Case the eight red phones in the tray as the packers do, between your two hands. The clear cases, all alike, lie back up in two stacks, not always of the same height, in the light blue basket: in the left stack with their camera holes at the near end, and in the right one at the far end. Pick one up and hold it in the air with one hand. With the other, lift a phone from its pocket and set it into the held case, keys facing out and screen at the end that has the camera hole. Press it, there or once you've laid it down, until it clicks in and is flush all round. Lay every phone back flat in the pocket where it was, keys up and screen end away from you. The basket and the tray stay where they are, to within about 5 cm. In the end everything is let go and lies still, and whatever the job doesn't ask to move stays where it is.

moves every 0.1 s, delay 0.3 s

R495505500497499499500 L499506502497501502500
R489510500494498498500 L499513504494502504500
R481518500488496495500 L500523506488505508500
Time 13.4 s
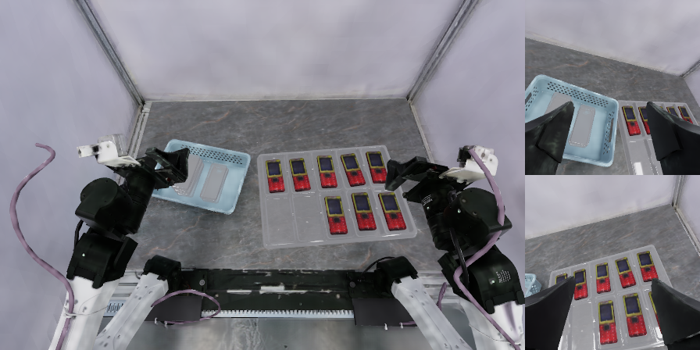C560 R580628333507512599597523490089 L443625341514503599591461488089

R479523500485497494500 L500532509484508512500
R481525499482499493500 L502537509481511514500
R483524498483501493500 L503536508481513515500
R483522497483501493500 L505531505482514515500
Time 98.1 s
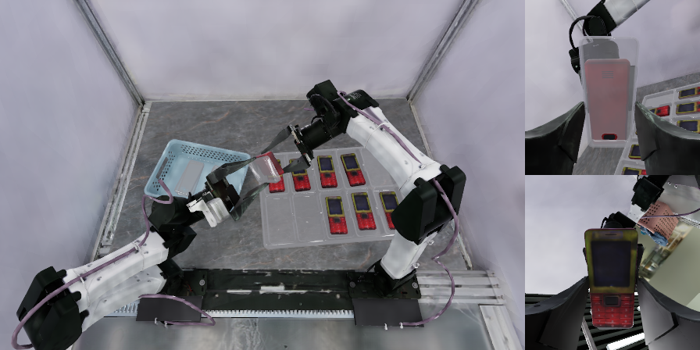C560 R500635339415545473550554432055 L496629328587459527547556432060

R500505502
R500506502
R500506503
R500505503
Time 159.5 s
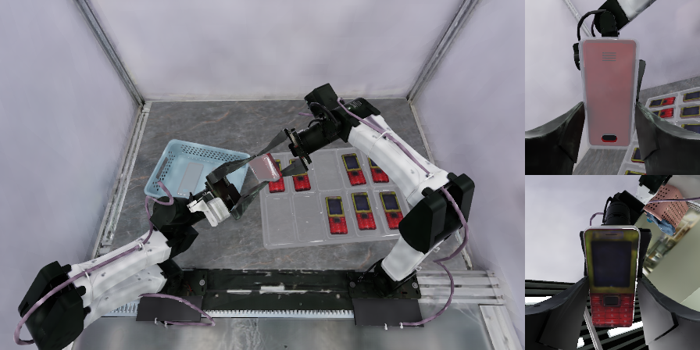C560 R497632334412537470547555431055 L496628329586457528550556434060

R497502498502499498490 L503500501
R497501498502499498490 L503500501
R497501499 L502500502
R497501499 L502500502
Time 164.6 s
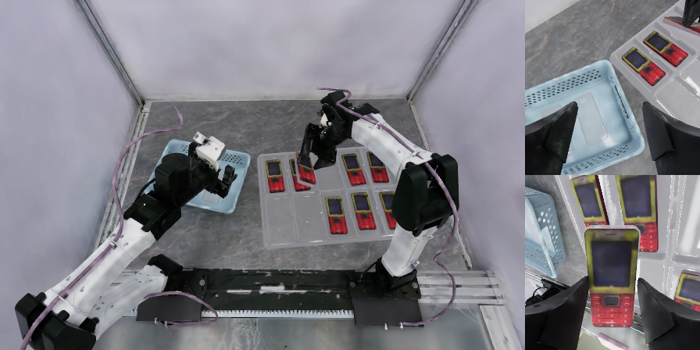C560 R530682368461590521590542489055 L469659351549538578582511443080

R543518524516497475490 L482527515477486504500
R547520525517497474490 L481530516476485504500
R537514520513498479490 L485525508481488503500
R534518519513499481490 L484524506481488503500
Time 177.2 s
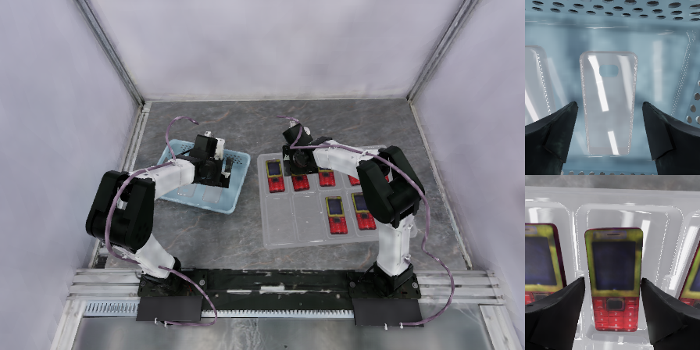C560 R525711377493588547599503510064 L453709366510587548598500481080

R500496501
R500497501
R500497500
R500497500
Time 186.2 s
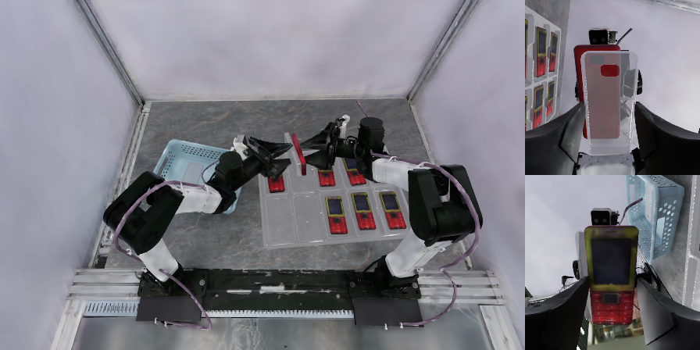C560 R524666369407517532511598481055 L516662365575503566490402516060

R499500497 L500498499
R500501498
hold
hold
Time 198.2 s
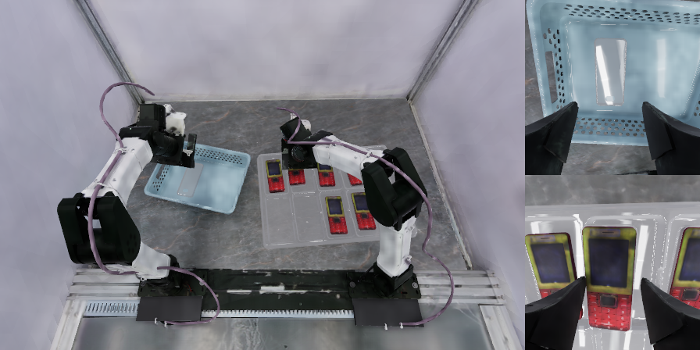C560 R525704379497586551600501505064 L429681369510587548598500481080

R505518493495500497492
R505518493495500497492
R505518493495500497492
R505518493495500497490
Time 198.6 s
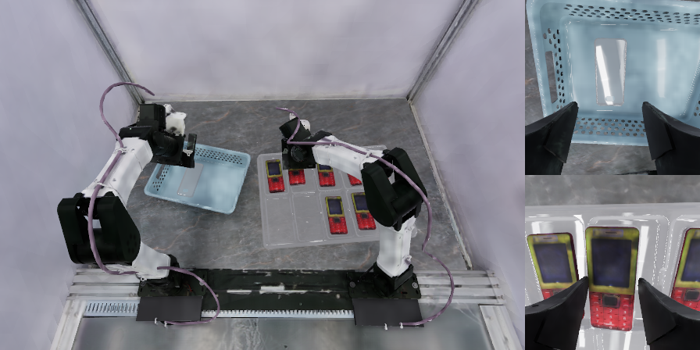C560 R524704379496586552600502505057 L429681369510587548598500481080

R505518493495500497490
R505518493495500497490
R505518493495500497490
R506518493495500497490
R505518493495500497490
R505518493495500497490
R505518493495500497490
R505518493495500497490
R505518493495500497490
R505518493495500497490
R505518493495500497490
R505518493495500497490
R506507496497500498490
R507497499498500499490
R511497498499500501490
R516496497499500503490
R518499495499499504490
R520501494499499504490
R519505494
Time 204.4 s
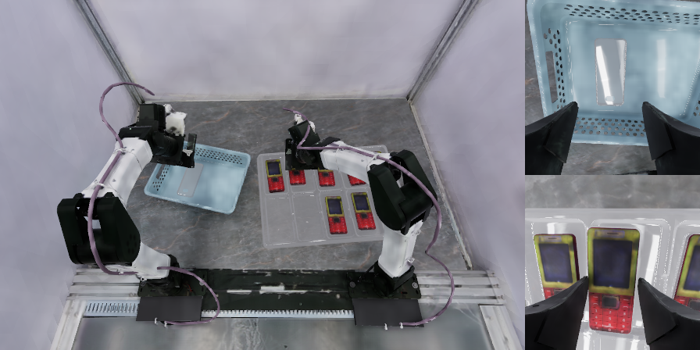C560 R524704380486582556599511508057 L429681369510587548598500481080

R502485498499502499490
R504484497499502498490
R507483496499502498490
R506482497
R504481500501501501490
R503480502502501502490
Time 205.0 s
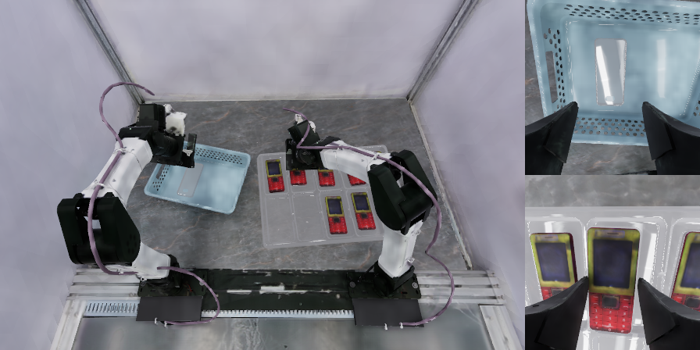C560 R526704379489583554599509507057 L429681369510587548598500481080

R503480502503500503490
R501479503504500503490
R499479503504499504490
R496478503504499504490
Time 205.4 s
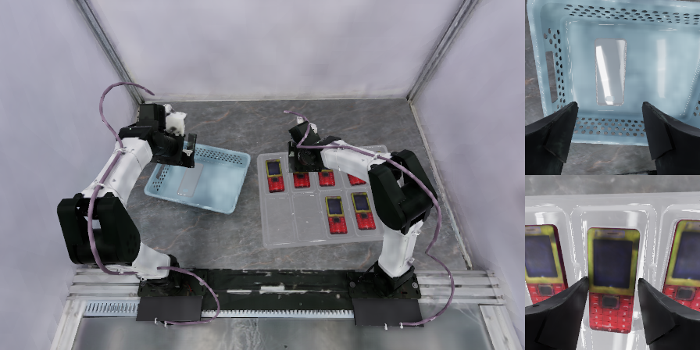C560 R529705377493586551600505505057 L429681369510587548598500481080

R495477504505499504490
R495477504505499504490
R495477504505499504490
R495479503504499504490
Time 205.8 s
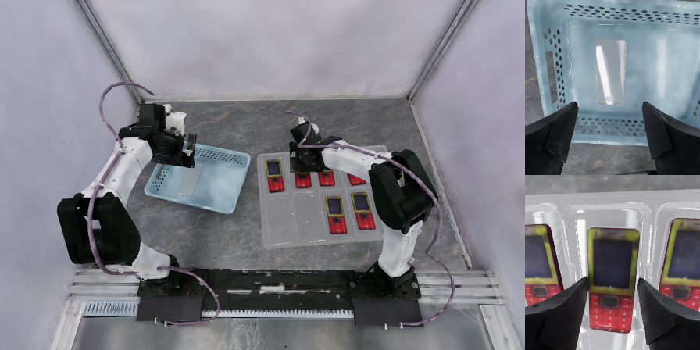C560 R530706377494586551600504505056 L429681369510587548598500481080

R496485502503499503490
R497494501
R497500500
R498502500
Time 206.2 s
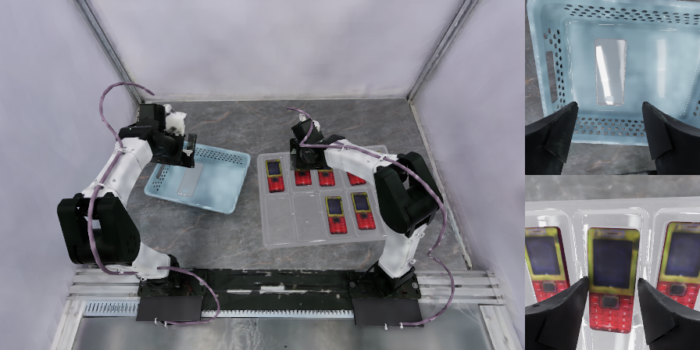C560 R529701378492584554600507505056 L429681369510587548598500481080

R498502500
R498502500
R498502501
R499502501
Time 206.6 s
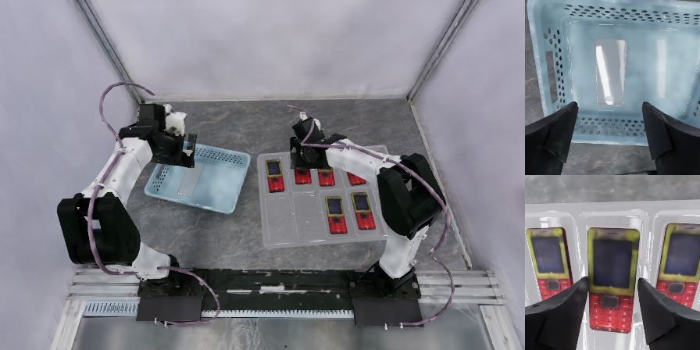C560 R529700378491583555600507505056 L429681369510587548598500481080

R499502501
R499502501
R500502501
R500502501
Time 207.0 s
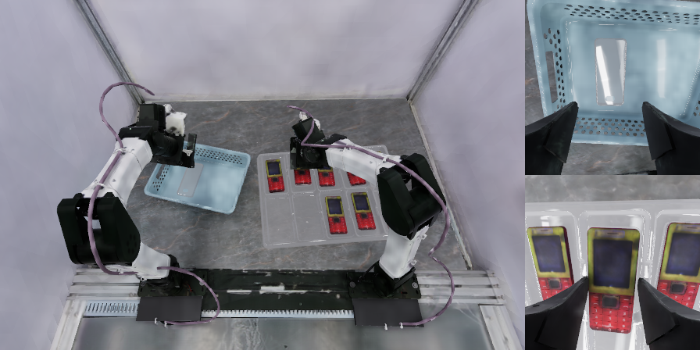C560 R529700378490583554600508506056 L429681369510587548598500481080

R500508502
R499514503
R499515503
R500516503
R500515502
R500515501
R502518499
R503520497
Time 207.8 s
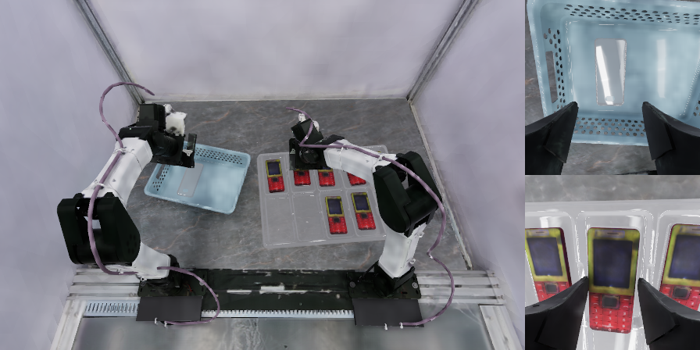C560 R528702379490584554600508506056 L429681369510587548598500481080

R503520497
R502517498
R502515498
R503512497499500500514
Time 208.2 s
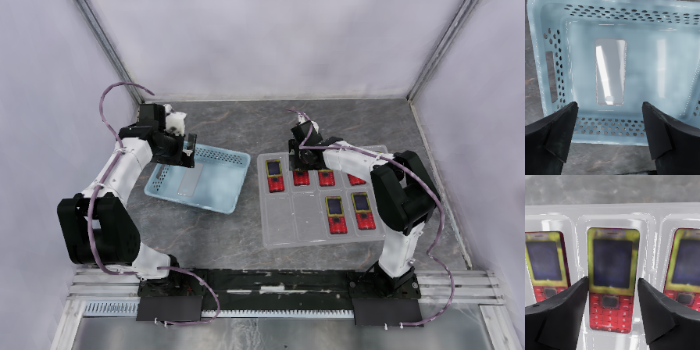C560 R528704379490583555599508506056 L429681369510587548598500481080

R503511497499500500510
R503511496499500500508
R504511495
R504511495
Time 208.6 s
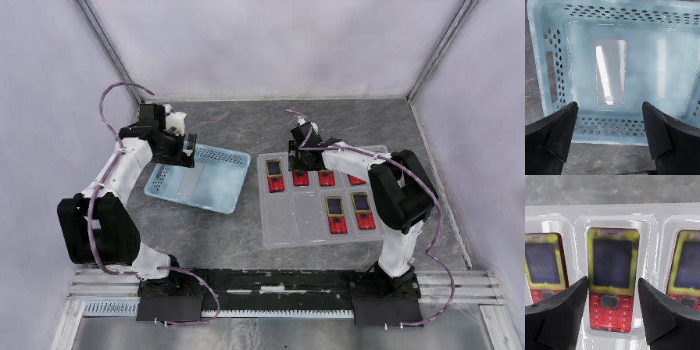C560 R528706380490583555599508506062 L429681369510587548598500481080

R503507497
R501504499
hold
hold
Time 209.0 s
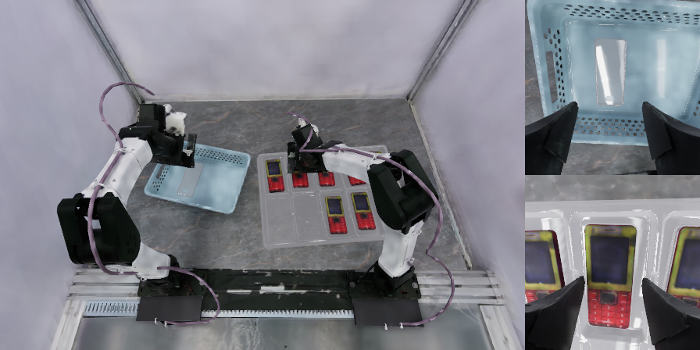C560 R529708379490583555599508506066 L429681369510587548598500481080

hold
hold
R500490499 L500505500
R500479499 L500511500
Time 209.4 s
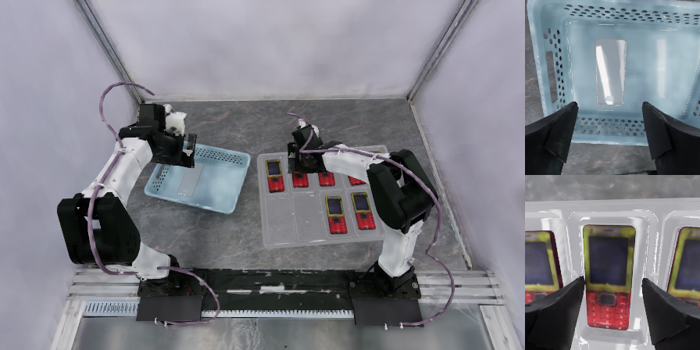C560 R529708379490583555599509506066 L429681369510587548598500481080

R487472498499500498500 L500518500
R473466498498499497500 L500522501
R470465501499499497500 L500519503
R462477497498499496500 L500521505
R464494490495501493500 L500524506501501500500
R471501490494503492500 L500524505
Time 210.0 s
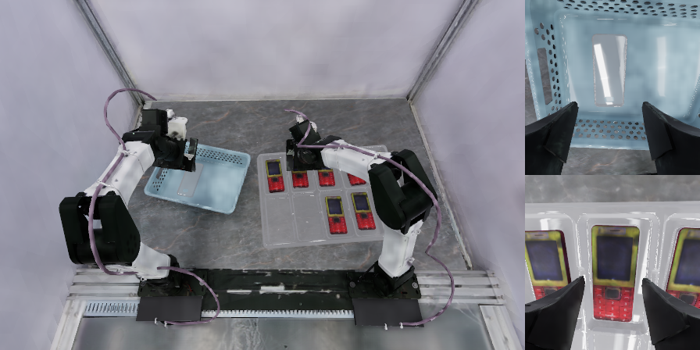C560 R525703380489584554599508507066 L429686368510588547598499481080

R470503491495503493500 L500529505
R472501493496503494500 L500530505
R481497496498504495500 L500525505
R488503497499504496500 L500525505
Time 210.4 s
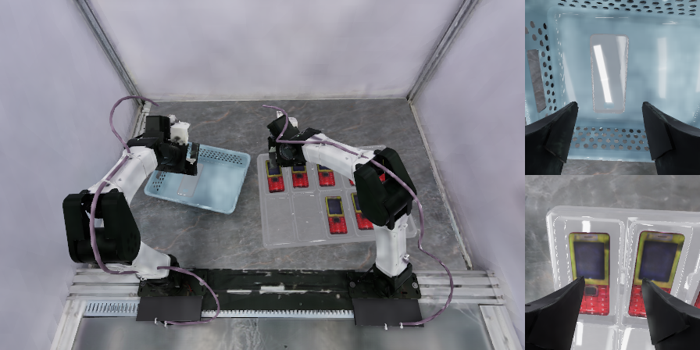C560 R512701379490586551599505512066 L429691368510588547598499481080

R496507495500504496500 L500523506
R499505498500504497500 L500520505
R499505499501503498500 L500520504
R498504500502503498500 L499518504
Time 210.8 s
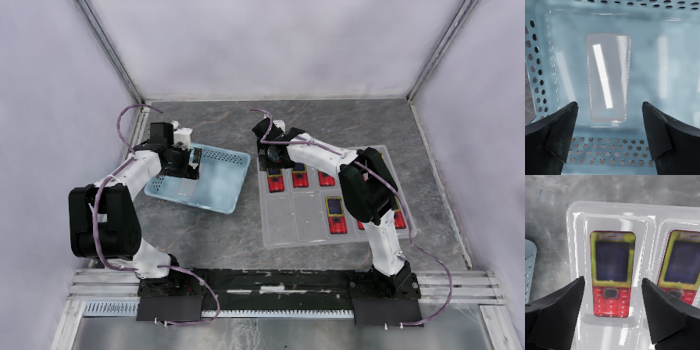C560 R505703378493588548599502512066 L429698368510588547598499481080

R498504500502503499500 L500517504
R498505500502503499500 L500518502
R498507499502502499500 L500517502
R499507498502502499500 L499516501
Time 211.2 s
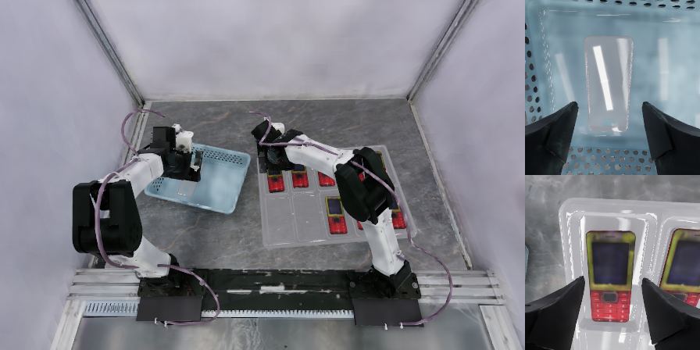C560 R505706378494588547599501511066 L430702369510587548598500481080

R499506498502502499500 L499515501
R499504499502502499500 L499514501
R498501500502502499500 L500512501
R498500499502502499500 L499509501
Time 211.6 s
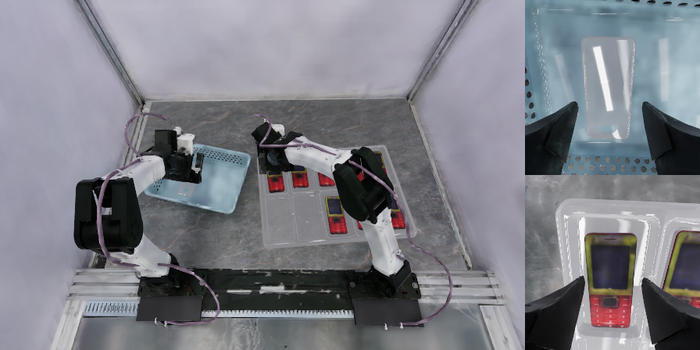C560 R505708378494588547599501511066 L430706369509587548598500481080

R499499499501502498500 L500508500
R499499498501502498500 L499507500
R499499498501502498500 L499508499
R499498498 L500507498
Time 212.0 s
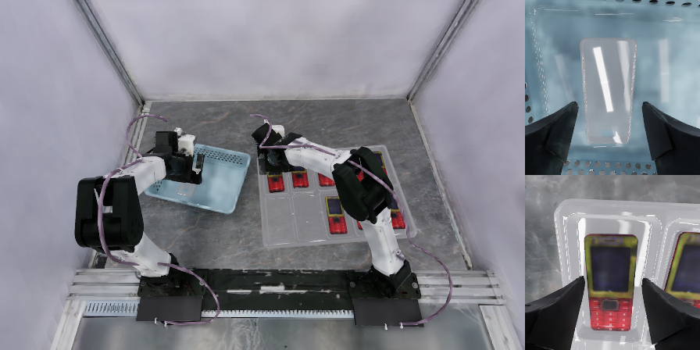C560 R505709378494588548599501511066 L430707369509587549598500481080

R500497499 L500505498
R501497500
R502498501
R501497501
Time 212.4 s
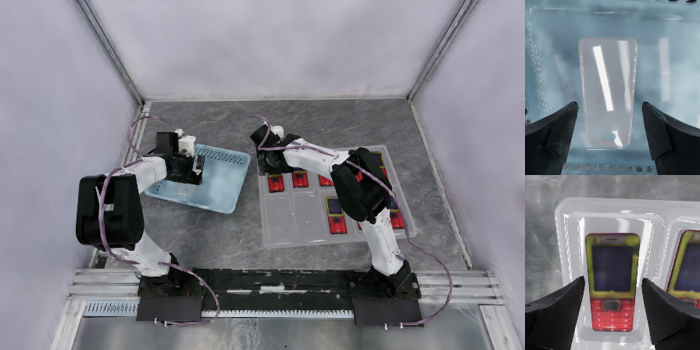C560 R505710377495587548599500510066 L429709369510587548598500481080

R499497502
R499497502
R498497502
hold
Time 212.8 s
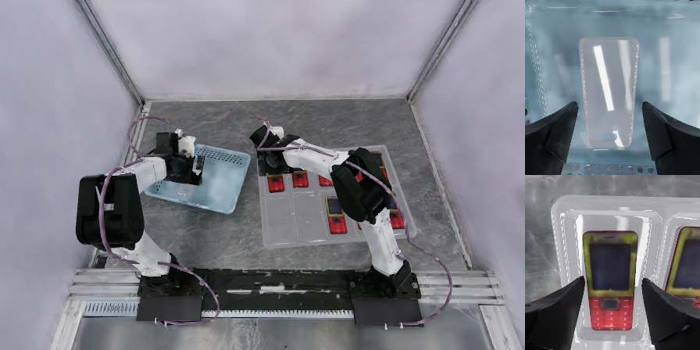C560 R505710377497588548600499509066 L429709369509587548598500481080

hold
hold
R500500501500500500474 L500500500500500500464
R500500501500500500474 L500500500500500500464
R500500500500500500482 L500500500500500500475
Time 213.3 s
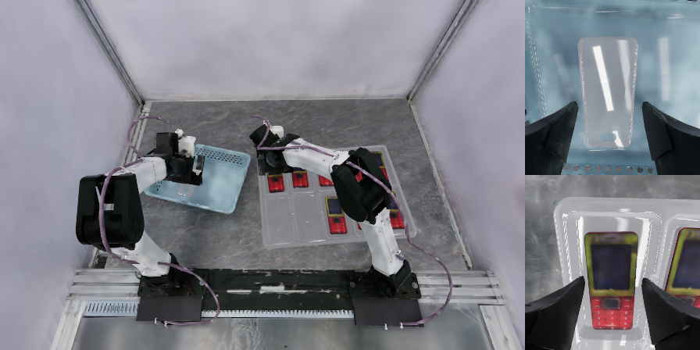C560 R505709377496587549600499509066 L429709369510587548598499481080

R500500500500500500485 L500500500500500500485
R500500500500500500485 L500500500500500500485
R500500500500500500485 L500500500500500500485
R500490500 L500483500
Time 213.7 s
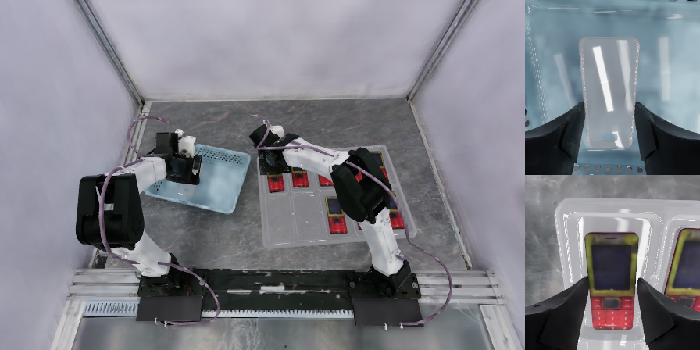C560 R505709377496587549600499509055 L429709369510587548598499480060

R500480500 L500467500
R500464499499500502490 L500444501
R500452497497501504490 L500423503
R502453492494501506490 L503418502505502500490
R503456487491501509490 L506426495506503499490
R504461482489501510490 L510440486504504498490
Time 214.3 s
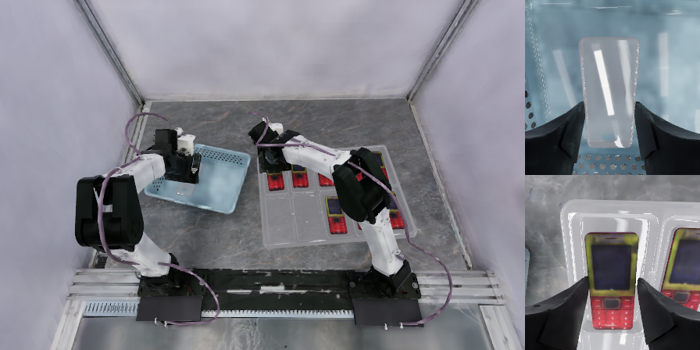C560 R505705378497588548600499509055 L429703369510589545598499480060

R505467484491501509490 L509461485501504499490
R502465484491502512490 L515462485507507497490
R500464482490502514490 L522460485513510496490
R498466484492502514490 L523462487514510496490
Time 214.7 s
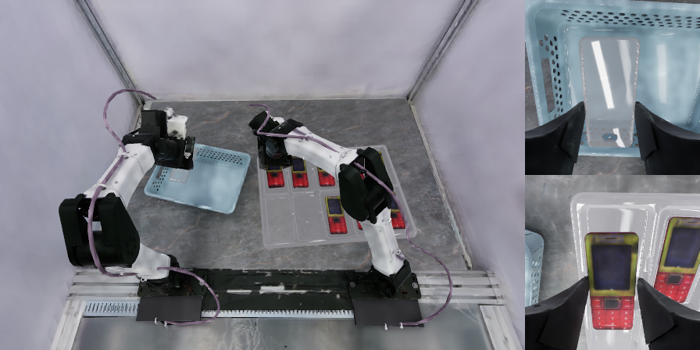C560 R505698376495591541600503508055 L430684370511585552598500479060

R499464483490502515490 L528464484517512496490
R498464481489502517490 L530470485518513495490
R498463477486503518490 L533474483520515494490
R498461476485504519490 L536470485524516493490
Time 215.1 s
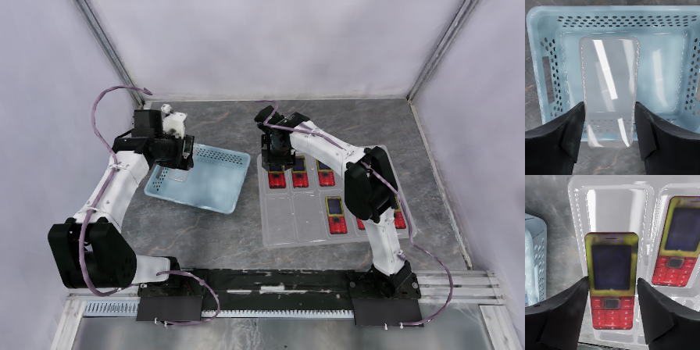C560 R506695372489594531599510504055 L434674366517579559596499473060

R497458474485504520490 L537466488527516493490
R496456473485504521490 L537465489528516493490
R495454472484504521490 L537465490528516493490
R496453471484504521490 L536464490527516493490
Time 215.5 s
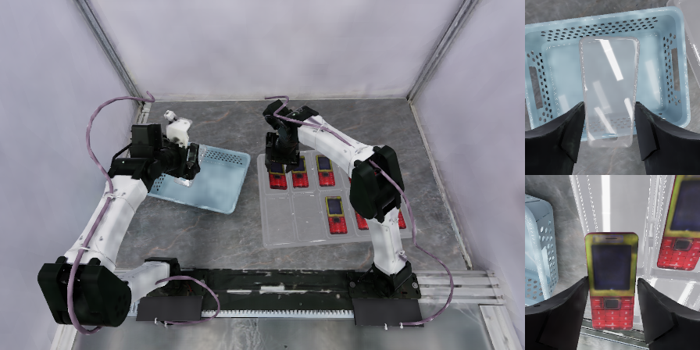C560 R507691368480596520598520498055 L442669359529568567592499461060

R496454471483504520490 L536464489527516493490
R496452471483504520490 L536463488528516492490
R496450472483505521490 L536463487528516492490
R496447472483505521490 L535463487528516492490
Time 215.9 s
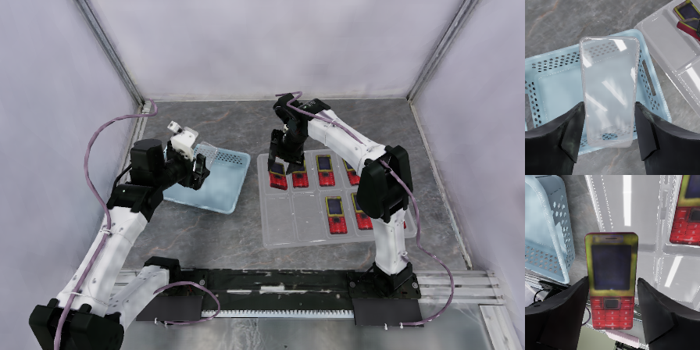C560 R507684363468594507594533488055 L452662354543549576586504448060

R496445472483505522490 L535461487528515492490
R496443472483505522490 L535461486528515492490
R496442472483505522490 L534460485528515491490
R497441472482505522490 L533459484529514491490
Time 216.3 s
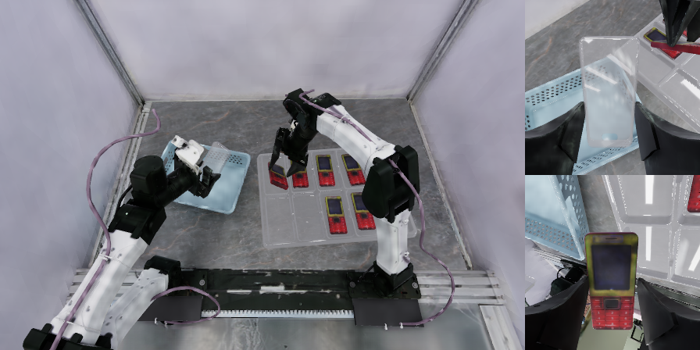C560 R507677358456590495588541476055 L462656349558529576577512437060

R498438474482505523490 L532459483529514491490
R499437475482505523490 L532458482529514491490
R500435476483505523490 L530456482529513490490
R500434475482505523490 L529457481529513490490
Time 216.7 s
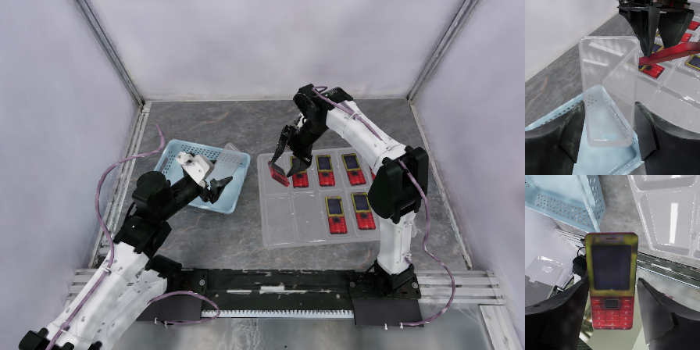C560 R507668354444582486580548464055 L472650343571508570567522429060

R498433474482505524490 L529458480529513489490
R497432473482506524490 L529459480529513489490
R495434472483505523490 L527460480528512489490
R494437471483505523490 L525460480527511489490
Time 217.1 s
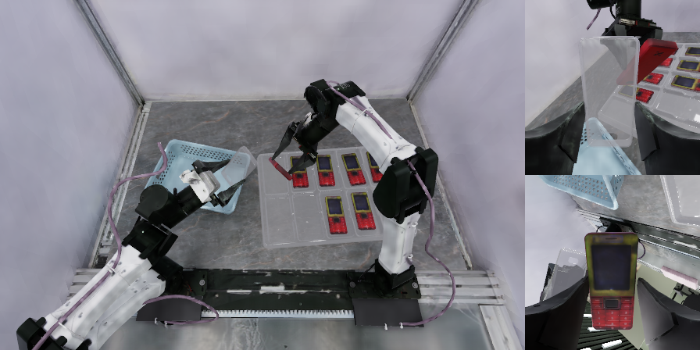C560 R508657351433571479570552452055 L482643338581488558558534426060

R492445470484504520490 L519461481524509490490
R490454471484503518490 L513464483520508491490
R490460476488502516490 L508470486516505492490
R488467479491501514490 L505476488513504493490
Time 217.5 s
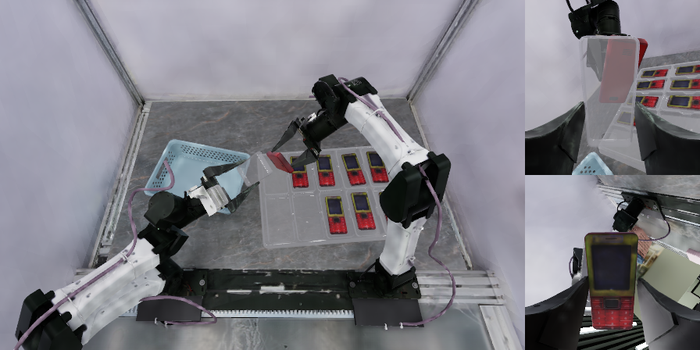C560 R507645347422558476559555442055 L491637333587473542550546427060

R487472479494500513490 L504479490510503494490
R488475480495499511490 L503484492508502495490
R490476481496498511490 L502487493506502495490
R493476483497498510490 L502489494505502496490
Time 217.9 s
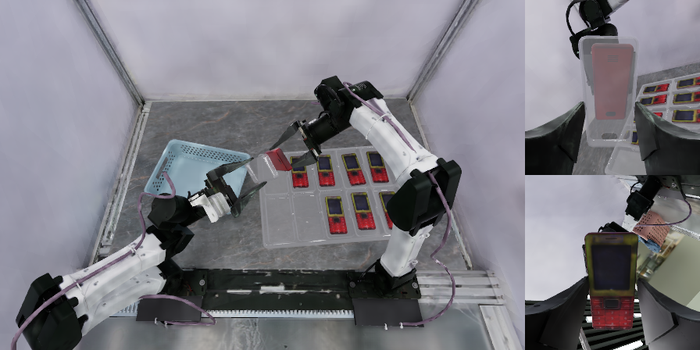C560 R505639344418551475553553434055 L495632330588465533548553430060

R493478483497498510490 L501491495503501497490
R493479481497497510490 L500492496502500497490
R494479481498497510490 L500493497
R496479482498497509490 L500493497
